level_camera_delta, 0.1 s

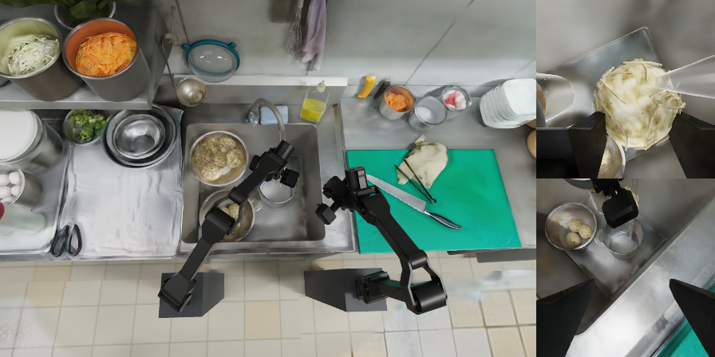R 259 1019 258, -34 89 31, 69 1 73, 86. L 88 1155 385, 15 96 23, 91 -4 -41, 50. Camera 1403, 5 95 30, 100 -5 0

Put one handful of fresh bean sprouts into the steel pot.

R500500500500500500501 L530547507504517501498
